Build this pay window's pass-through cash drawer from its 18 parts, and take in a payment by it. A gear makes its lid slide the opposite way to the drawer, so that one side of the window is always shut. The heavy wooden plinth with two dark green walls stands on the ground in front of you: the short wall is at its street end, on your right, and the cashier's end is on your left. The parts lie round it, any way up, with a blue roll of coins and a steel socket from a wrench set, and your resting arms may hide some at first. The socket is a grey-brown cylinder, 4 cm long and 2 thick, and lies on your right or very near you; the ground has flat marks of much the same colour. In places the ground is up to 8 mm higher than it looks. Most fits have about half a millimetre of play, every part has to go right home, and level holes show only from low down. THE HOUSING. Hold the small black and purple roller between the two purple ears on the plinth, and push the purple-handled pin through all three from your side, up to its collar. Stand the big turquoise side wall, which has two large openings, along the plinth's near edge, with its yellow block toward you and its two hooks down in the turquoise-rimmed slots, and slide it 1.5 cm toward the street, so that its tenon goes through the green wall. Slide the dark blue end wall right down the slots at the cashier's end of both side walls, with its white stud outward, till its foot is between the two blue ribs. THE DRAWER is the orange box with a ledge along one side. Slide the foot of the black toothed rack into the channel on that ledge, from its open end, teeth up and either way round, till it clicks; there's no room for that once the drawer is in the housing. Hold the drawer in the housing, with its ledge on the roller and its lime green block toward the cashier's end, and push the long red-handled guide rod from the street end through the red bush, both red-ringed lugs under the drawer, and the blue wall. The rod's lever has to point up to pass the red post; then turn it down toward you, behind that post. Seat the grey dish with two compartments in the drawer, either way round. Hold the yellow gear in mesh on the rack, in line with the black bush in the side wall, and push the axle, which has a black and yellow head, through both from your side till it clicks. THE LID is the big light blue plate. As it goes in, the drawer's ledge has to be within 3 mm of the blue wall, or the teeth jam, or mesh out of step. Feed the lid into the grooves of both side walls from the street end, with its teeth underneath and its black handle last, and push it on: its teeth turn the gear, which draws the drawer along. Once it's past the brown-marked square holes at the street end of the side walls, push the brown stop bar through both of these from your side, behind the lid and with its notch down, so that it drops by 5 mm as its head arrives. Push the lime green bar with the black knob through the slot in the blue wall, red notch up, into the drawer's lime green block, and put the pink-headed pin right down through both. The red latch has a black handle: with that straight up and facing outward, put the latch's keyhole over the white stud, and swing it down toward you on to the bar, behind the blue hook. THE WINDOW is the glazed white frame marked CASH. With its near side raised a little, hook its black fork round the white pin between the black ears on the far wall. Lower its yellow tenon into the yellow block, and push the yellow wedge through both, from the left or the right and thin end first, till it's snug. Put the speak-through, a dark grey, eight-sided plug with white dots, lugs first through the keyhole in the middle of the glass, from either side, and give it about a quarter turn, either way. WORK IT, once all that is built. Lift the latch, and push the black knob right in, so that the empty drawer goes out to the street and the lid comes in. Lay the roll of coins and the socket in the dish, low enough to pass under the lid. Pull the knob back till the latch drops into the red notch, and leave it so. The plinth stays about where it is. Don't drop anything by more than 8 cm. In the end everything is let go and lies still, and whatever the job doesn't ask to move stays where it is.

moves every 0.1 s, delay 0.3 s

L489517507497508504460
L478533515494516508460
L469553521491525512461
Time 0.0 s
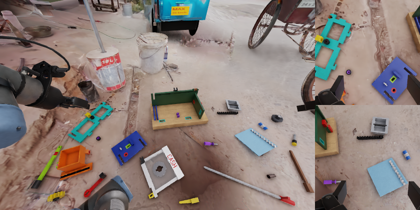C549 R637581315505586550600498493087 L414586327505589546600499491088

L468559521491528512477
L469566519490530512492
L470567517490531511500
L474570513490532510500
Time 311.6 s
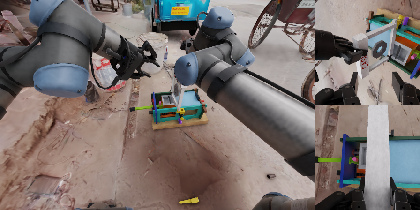C549 R530589376485593534598511514033 L494559352558569543433571478051

hold
hold
hold
hold
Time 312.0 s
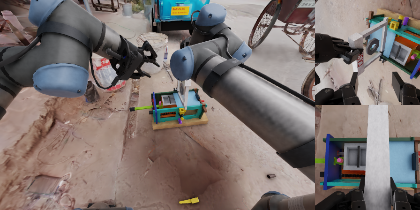C549 R534589378495594534599501512033 L494559352558569543433571478051

R500502501501500500490
R500506503502499501490
R500508503503499502490
R500507503503498503490
R500504501502499502490
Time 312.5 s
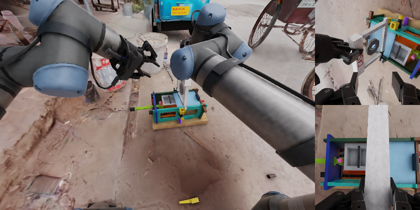C549 R534589378495594534599501512033 L494559352558569543433571478051

hold
hold
hold
R500499501
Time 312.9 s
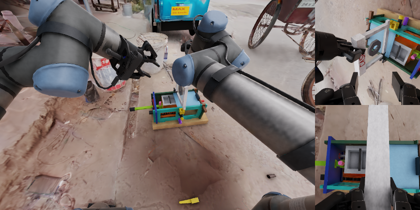C549 R534592379492593537599503514033 L494559352558569543433571478051

R499500502
R499500504
R499501505
R499501505
R499501505
R499501505
R500500505
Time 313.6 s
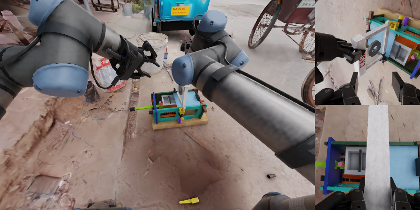C549 R534592380492593537599503514033 L494559352558569543433571478051

R500500504
R500500504
R499501504
R499500504
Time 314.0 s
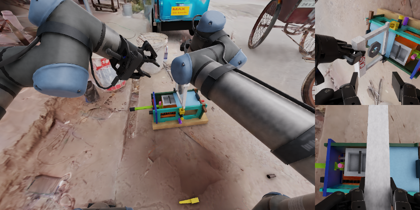C549 R534592382492593537599503514033 L494559352558569543433571478051

R499500505
R500500505
R500501505
R500500504
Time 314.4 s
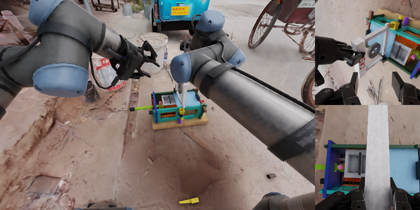C549 R533592383492593537599503514033 L494559352558569543433571478051

R499500504
R499500504
R499501503
hold
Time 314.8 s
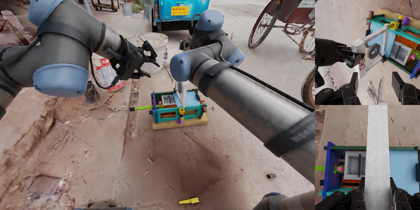C549 R533592384492593537599503514033 L494559352558569543433571478051

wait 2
R500500500
R500499500
R500499501
R500499502
R500499502
R500499502
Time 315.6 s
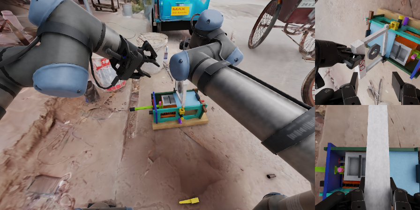C549 R533592385492593537599503514033 L494559352558569543433571478051

R500500502
R500500502
hold
hold
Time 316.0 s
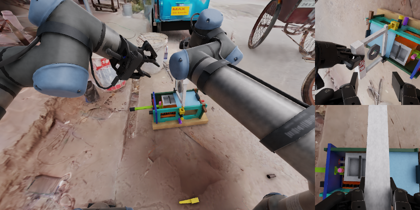C549 R533592386492593537599503514033 L494559352558569543433571478051

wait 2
R501502497502500500490
R501504494504501501490
R501506491506501501490
R501506491506501501490
R501504493504500500490
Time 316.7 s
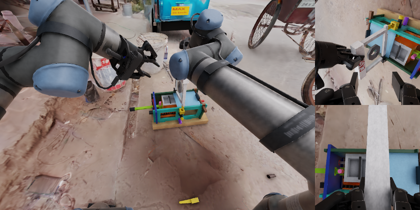C549 R533592386492592538599503514033 L494559352558569543433571478051

R501503495
R501502497501500500490
R501502497
R501502497502500500490
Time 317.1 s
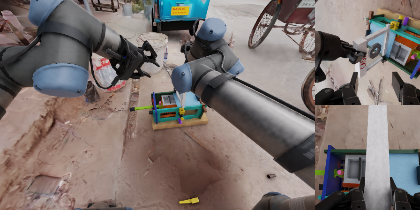C549 R533594383491589544599504513033 L494559352558569543433571478050

R500502497
R500502497502500500490
R500502497
R501502497502500500490
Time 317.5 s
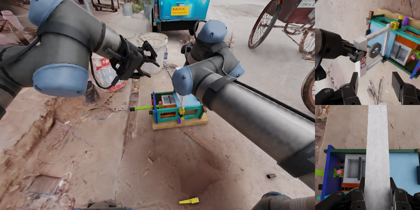C549 R534594382491589545599504514033 L494559352558569543433571478050

R501504495503500500490
R501505492505500500490
R501505493504500500490
R501505493504500500490
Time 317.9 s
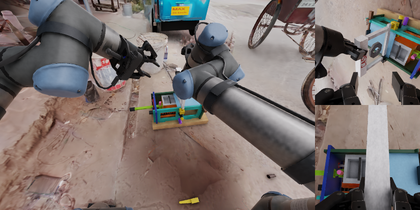C549 R534595382490587548599503514033 L494559352558569543433571478050

R501506493505500501490
R501506493505500501490
R501504495503500500490
R500502497502500500490
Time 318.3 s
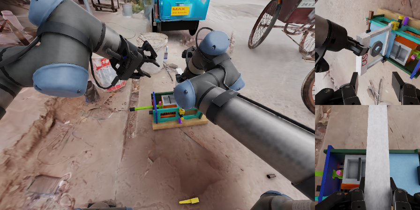C549 R534597379490585552599503514033 L494559352558569543433571478050

R500503497
R500503497502501500490
R500503497
R500503497502500500490
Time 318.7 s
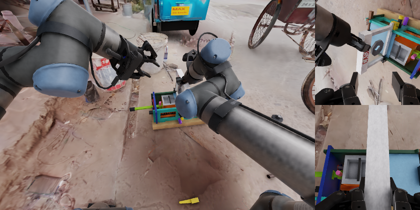C549 R534598378489582556599503514033 L494559352558569543433571478050

R501502498
R501502498
R500502498
R500502498
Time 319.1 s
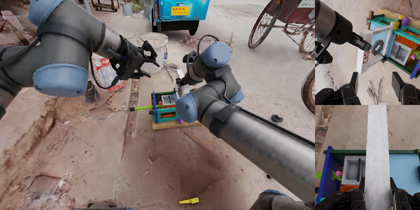C549 R534599377489581558599503514033 L494559352558569543433571478050

R500502499
R501502499
R500502499
R500502499
R500502499499500500514
R500502499499500500512
R500502499500500500512
R500501499500500500509
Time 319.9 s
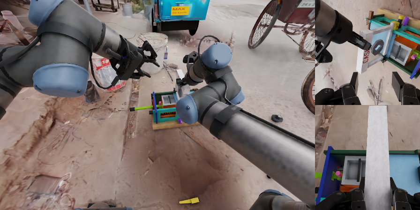C549 R534599377489581558599503514033 L494559352558569543433571478050

hold
hold
hold
hold
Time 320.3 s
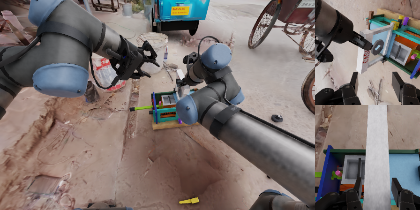C549 R534600377489581558599503514046 L494559352558569543433571478050

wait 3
R503482489 L514517494493497498487
R505465477 L528533489487494496487
R523465489500502504540 L542551480481491495488
R540480508499505507540 L544555476480489496500
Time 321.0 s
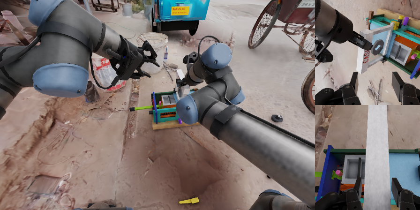C549 R534599376489581558599503514046 L494559352558569542433571477050

R559498529499506510539 L545558470479488498500
R562505534500506510527 L543556468479488498500
R568514537500507508515 L540556464480489499500
R568516534499509506500 L539556462481488500500
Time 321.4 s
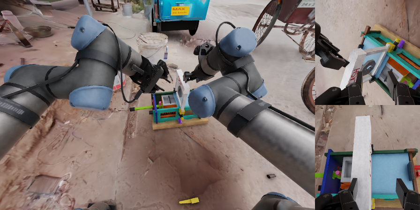C549 R544589375487581558599509510064 L508576345558574533441566454037

R569522531497510501500 L536555458482488501500
R568525529495511499500 L535554456483487502500
R569528525494511497500 L531554452484487502500
R570529523494511498500 L529554450484487503500
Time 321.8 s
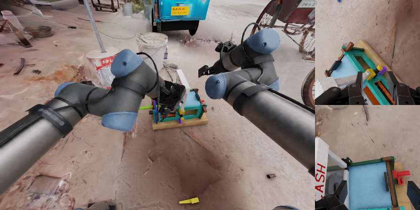C549 R572594389485580559598519499085 L525599330554582521452550428037

R571530518495511498500 L524553447485487504500
R572531516495511498500 L522552446486486505500
R572531511495511498500 L518551444487485505500
R572532509494510498500 L516551443487485505500
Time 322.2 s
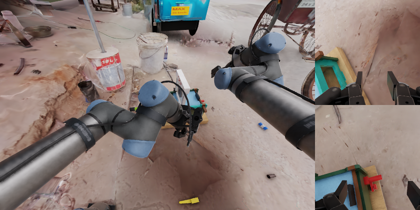C549 R594603397495584555598516485085 L534616314549586514463535414037

R572533504494510498500 L511550440488485505500
R573533501494510499500 L507549439490485506500
R572533497495510499500 L502548438491485506500
R572533495495510499500 L499547438492485507500
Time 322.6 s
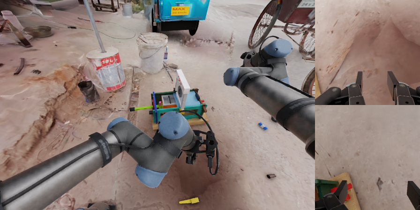C549 R620613401504587549595512471085 L541635294542591507479518404037

R571534492494509499500 L493546438492484507500
R571534489494510500500 L490546438493483507500
R570535485494509500500 L488538448495486505500
R569536483495510500500 L489530458497489504500
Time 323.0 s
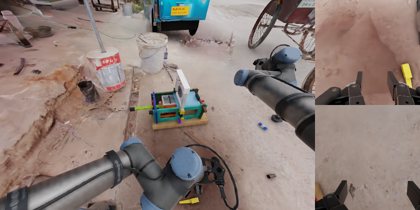C549 R647625400511590543591509459085 L542652271533594504497506400037

R568536480495509500500 L493515478499494503500
R567536477495509500500 L497507490499497502500
R566536473495509501500
R565537471495509501500
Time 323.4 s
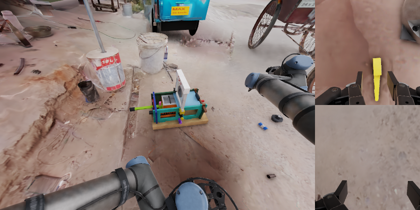C549 R672637395516592535585506447085 L538665253527596504514500401037

R563538468495509501500
R561538467495508501500
R556535466495508501500
R552533466495508501500
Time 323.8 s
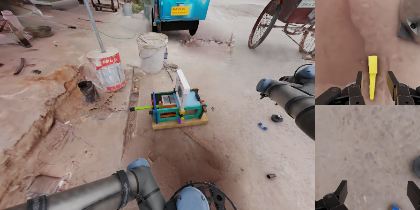C549 R697650386518594528578503438085 L538666252526597504515500401037

R539526472496506501500
R531522477497504501500
R515512488
R506507495
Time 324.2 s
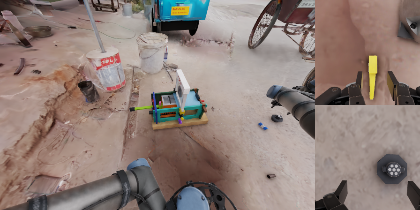C549 R717662374520596520571500430085 L538666252525597504516500401037

hold
hold
hold
hold
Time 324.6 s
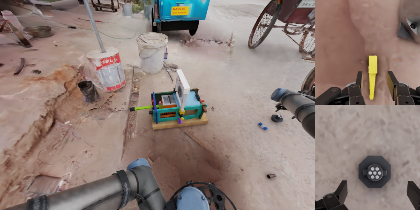C549 R722666370520596518570499428085 L538666252525597504516500401037

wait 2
L502509500501500499500
L504517500
L505524500501500498500
L505523500
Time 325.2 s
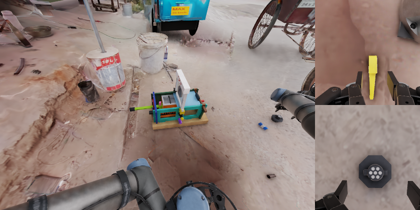C549 R722666370520596518570499428085 L538666252526597504516500401037

L505525500
L506525500
L506523499
L505520499
